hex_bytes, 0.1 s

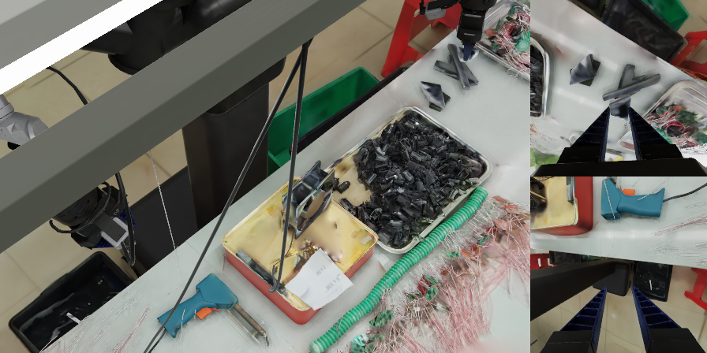R -275 1126 653, 42 90 11, -60 36 -71, 47. L 488 1136 1167, 4 100 -4, 29 3 96, 35. Camera 1227, 0 82 58, 100 0 0

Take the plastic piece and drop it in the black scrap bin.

8A67847CC83881A7E38877DE7357928317A48C7FFF
